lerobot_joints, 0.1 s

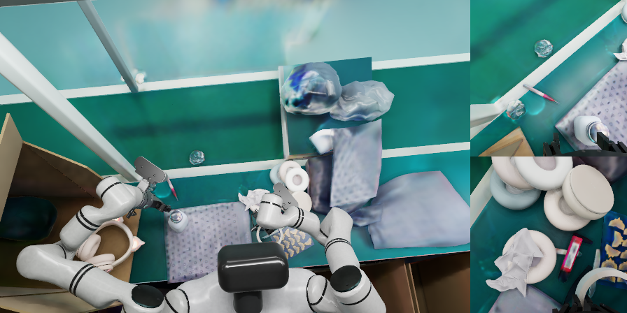R joints 43 118 -119 -105 -141 -117 306, 218 -85 68, 0 0 -100, -84 -54 0, 10. L joints -38 -58 104 110 93 93 -191, 305 251 202, 13 -11 -98, -64 -77 0, 60. Camera 59 18 1272, 33 -2 -94, -9 -100 -1
{"right_j1.pos": 43.2, "right_j2.pos": 118.4, "right_j3.pos": -118.7, "right_j4.pos": -105.3, "right_j5.pos": -141.0, "right_j6.pos": -116.9, "right_j7.pos": 306.2, "right_grip.pos": 15, "left_j1.pos": -37.6, "left_j2.pos": -58.0, "left_j3.pos": 103.8, "left_j4.pos": 110.2, "left_j5.pos": 93.3, "left_j6.pos": 93.0, "left_j7.pos": -191.4, "left_grip.pos": 94}

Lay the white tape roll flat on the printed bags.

{"right_j1.pos": 49.0, "right_j2.pos": 124.6, "right_j3.pos": -118.1, "right_j4.pos": -99.0, "right_j5.pos": -143.6, "right_j6.pos": -116.7, "right_j7.pos": 311.8, "right_grip.pos": 0, "left_j1.pos": -37.6, "left_j2.pos": -58.0, "left_j3.pos": 103.8, "left_j4.pos": 110.2, "left_j5.pos": 93.3, "left_j6.pos": 93.0, "left_j7.pos": -191.4, "left_grip.pos": 94}
